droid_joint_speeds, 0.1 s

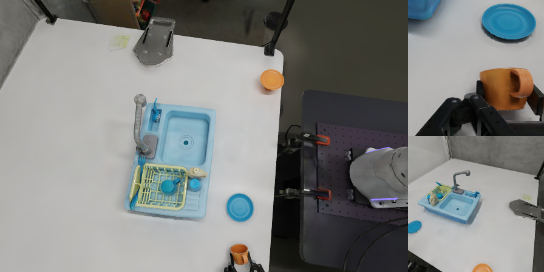R joints 91 69 -36 -100 3 121 -43, 371 308 33, 19 -75 -64, -97 -25 0, 54. Camera 513 174 829, 5 -31 -95, -99 -15 0

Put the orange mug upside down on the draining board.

[0.30, -0.28, -0.33, -0.48, 0.00, 0.27, 0.50, 0.85]
